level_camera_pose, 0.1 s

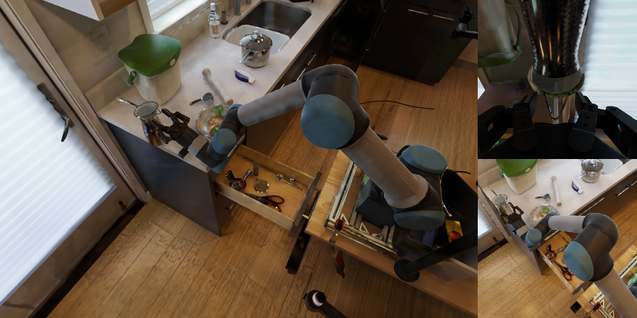R -292 680 677, -79 -39 47, -51 -2 -86, 50. Camera 853, 0 81 58, 100 0 0
R427670419421461547449498414050

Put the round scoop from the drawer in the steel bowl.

R432665416421460547449498414050
